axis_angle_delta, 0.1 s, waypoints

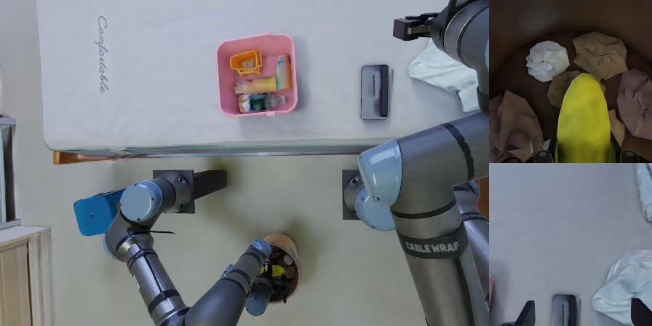R 376 -390 925, 46 1 -89, 1 -100 0, 88. L -388 29 227, 0 0 -100, -100 -4 0, 47. Camera 151 -197 1535, -4 25 -97, -2 -97 -25

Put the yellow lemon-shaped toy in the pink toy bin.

left position: 0.0 0.1 2.9; rotation: -0.01 0.04 1.00 0.2; gripper: 0.7
